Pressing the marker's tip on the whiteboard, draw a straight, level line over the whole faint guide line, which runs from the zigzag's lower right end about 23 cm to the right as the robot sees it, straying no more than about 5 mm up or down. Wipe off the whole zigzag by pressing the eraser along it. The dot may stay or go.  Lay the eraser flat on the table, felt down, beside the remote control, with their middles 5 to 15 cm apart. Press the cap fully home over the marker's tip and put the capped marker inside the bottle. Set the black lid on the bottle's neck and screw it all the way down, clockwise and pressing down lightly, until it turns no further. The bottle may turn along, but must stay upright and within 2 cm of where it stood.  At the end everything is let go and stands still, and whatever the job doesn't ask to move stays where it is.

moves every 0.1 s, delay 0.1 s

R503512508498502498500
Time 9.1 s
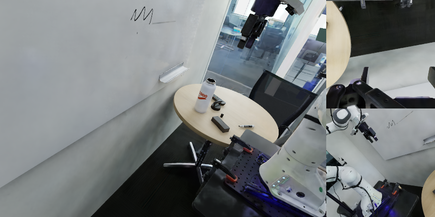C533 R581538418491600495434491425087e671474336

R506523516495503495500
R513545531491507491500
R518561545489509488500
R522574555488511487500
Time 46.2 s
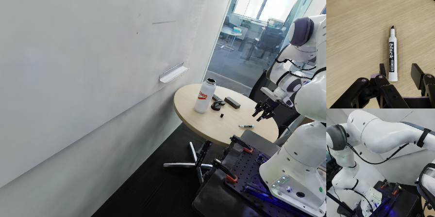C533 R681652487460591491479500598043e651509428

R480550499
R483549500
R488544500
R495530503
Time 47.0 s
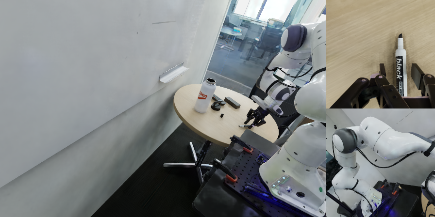C533 R673667485461591490480502598043e650516432

R503507503
R503505500
R502503499
hold
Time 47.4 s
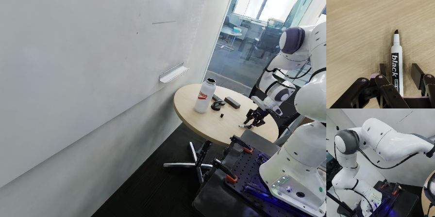C533 R674669487461592492480500598043e650518433

R499498499
R498496499
R498496499
R498497498
R498497498
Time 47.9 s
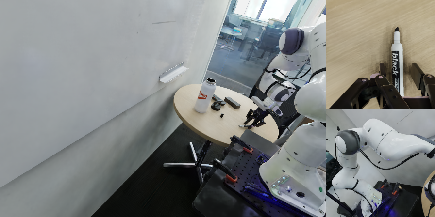C533 R675669487461592491479500598043e650519433

R498497499
R498497499
R499497499
R499497500
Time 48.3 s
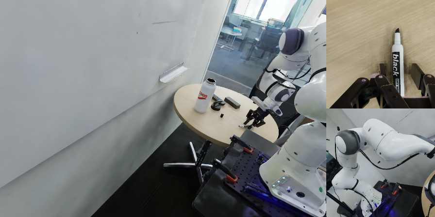C533 R674669487460591491479501598043e650518433

R498496500
R498495499
R498496499
R498497498
R498498497500500500460
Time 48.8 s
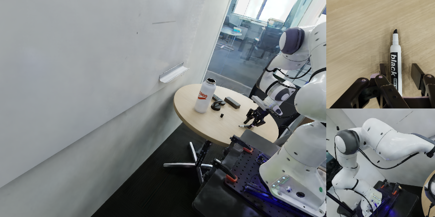C533 R674668487460591491479500598043e650518433

R499499496500500500460
R499499496499500500460
R499499496499500500469
R499499497500500500479
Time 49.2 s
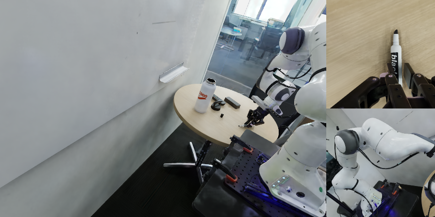C533 R674668487460591491479500598019e650518433

R499499497500500500483
R499499498500500499484
R500499499500500499484
hold
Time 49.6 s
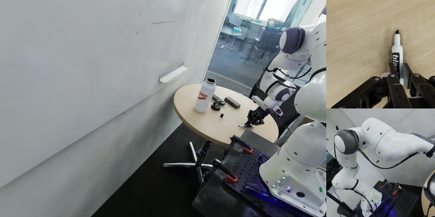C533 R674668486459591491480501598016e650517432

hold
R502501501
R502502501
R502488501
R502475502499501499490
R487456504495506498490
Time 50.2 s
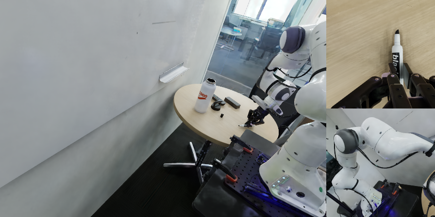C533 R674666487460591491479500598016e648515431

R470440504491511498490
R447431504488514498490
R432427504487515498490
R423429501487513498490
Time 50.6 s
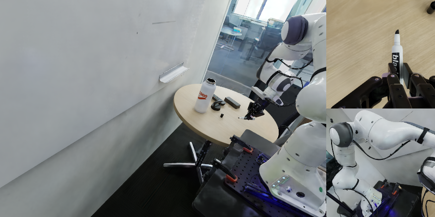C533 R664649491462592489490508599016e641505427

R421432499488512498490
R422435497489511498490
R425437496491510497490
R426438496492510497490
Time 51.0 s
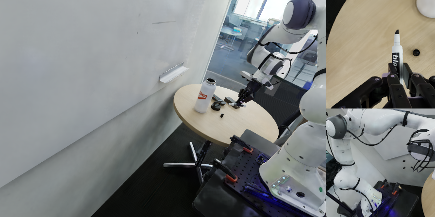C533 R642633493462591485499516599016e631494419

R427438496494509497490
R427437495495509496490
R428437495497509496490
R428436494498509496490
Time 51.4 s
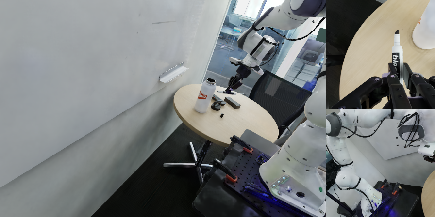C533 R618615493464592484507520598016e625484408

R428436493500509496490
R430436493501509496490
R431436494503510496490
R432436495505511497490
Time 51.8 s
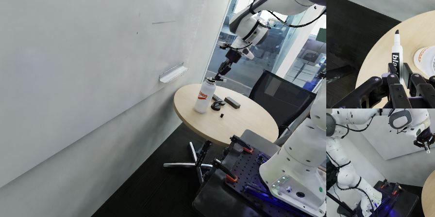C533 R595597491466593486514520597016e623476396

R432436495507512498490
R431435494508512499490
R431434493509512500490
R431433492510513502490
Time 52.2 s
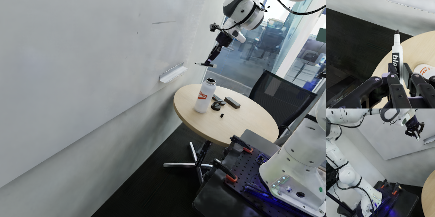C533 R573578489466594495523514596016e624471386

R432433491510514503490
R435433490510514505490
R437434489510514507490
R445440490509513507490
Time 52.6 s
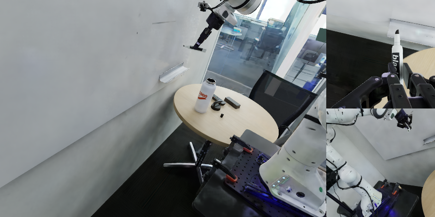C533 R551559485463593508533506594016e628468377

R452447492508512507490
R465460495506510506490
R474470499505508505490
R485482503503506503490
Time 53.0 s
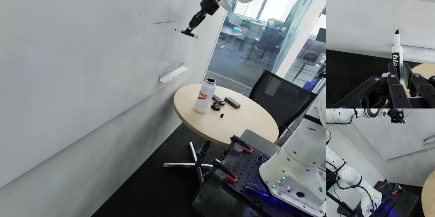C533 R536543481457588518541501591016e631466372

R492490506502505501490
R496495507501504500490
R497496507501503500490
R496496507501503500490
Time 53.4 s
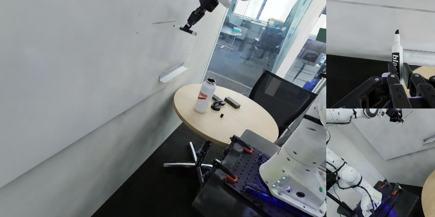C533 R535541480457588519543501590016e631466371

R496496507502503500490
R496496506
R496497505
R498498504
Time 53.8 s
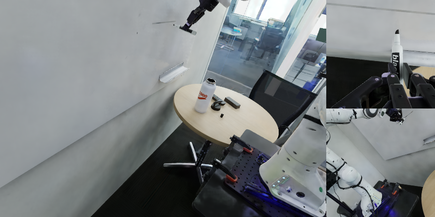C533 R535541481457588521545500590016e631466371

R499499504
R500500504
R500500503
R499501502
